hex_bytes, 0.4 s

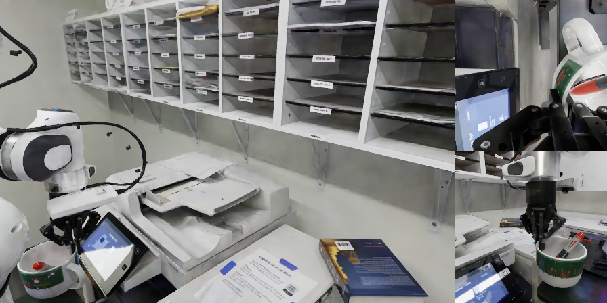R -378 462 627, -4 100 -3, -73 -5 -68, 7. Camera 595, 0 32 95, 100 1 0

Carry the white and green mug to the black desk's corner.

7DF84A884800800800FFE
